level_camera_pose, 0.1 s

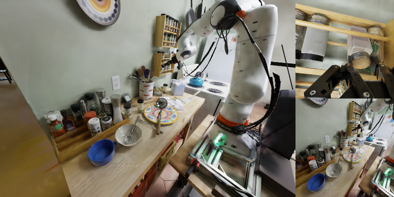R 178 155 1106, -71 52 48, -50 10 -86, 39. Camera 457, 2 45 89, 100 -5 0
R545539526429552548450510414039

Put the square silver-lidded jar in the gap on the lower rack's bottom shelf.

R543539529438566543450509414000
